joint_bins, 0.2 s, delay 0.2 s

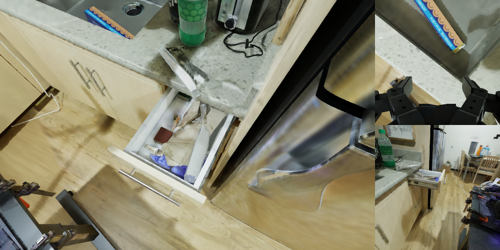R joints -174 -49 51 -94 -84 -44, 757 239 292, 1 10 -99, 77 -64 -6, 72. Camera 457 -361 640, 34 29 -89, 64 -77 0

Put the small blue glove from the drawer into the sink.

114 124 146 119 122 129 217
